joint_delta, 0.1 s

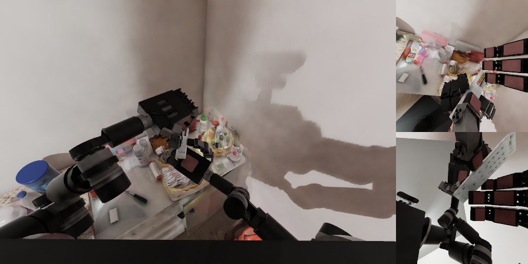R joints 122 -98 -136 -70 -117 -11 -70, 509 61 373, 76 13 64, -19 98 2, 14, tips -24 91 162, -23 132 159, -38 118 105, -36 140 83. L joints 40 97 -29 -109 3 68 -19, 524 70 412, -8 -70 -71, -98 -6 17, 59, tips -24 -98 158, -18 -160 171, -29 -180 146, -28 -199 119. Torso joints 26. Base. Camera 111 -2 862, 68 -1 -73, 0 -100 1

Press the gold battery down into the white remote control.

R500500500500500500500498t500500500i500501501m500500500r500499499 L500503462507463498476499t501500500i500500500m500500500r500500500 B500500500
